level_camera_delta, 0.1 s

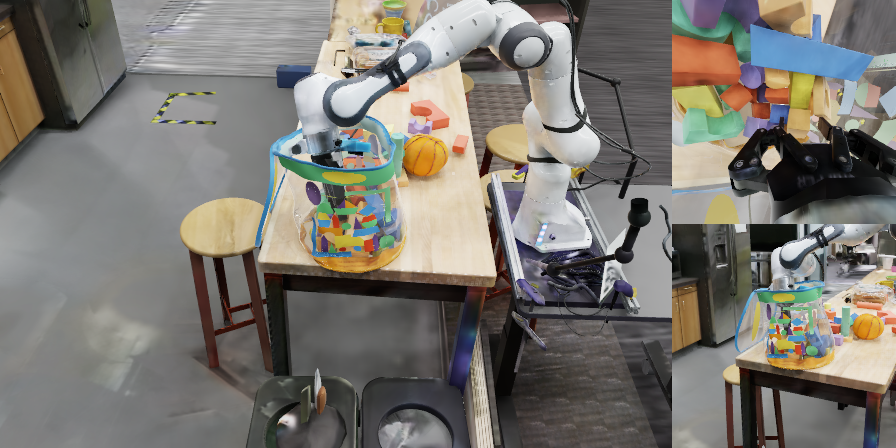R 11 882 1168, 23 89 -40, 22 -45 -87, 63. Camera 988, 0 61 79, 100 0 0

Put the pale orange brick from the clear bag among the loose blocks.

R497511496500500500501
